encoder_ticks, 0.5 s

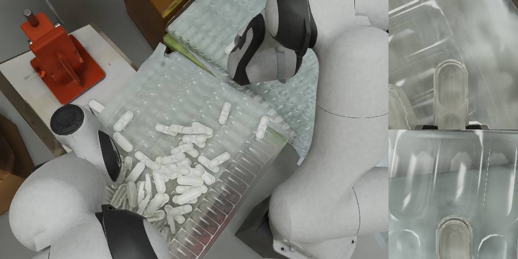R joints -44 44 -2 -132 -1 177 -83, 330 -553 -2, -1 -2 -100, 99 -11 -1, 33. L joints -18 36 -8 -123 4 157 -52, 493 -47 90, -4 -5 -100, 93 -37 -2, 18. Camera 154 11 1088, 19 -24 -95, -79 -61 0
1550,2546,2027,541,2040,4063,1101,33,1844,2453,1953,652,2093,3837,1461,18

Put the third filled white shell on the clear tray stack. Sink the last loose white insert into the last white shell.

1551,2527,2027,531,2038,4054,1102,33,1846,2452,1953,652,2097,3835,1459,33
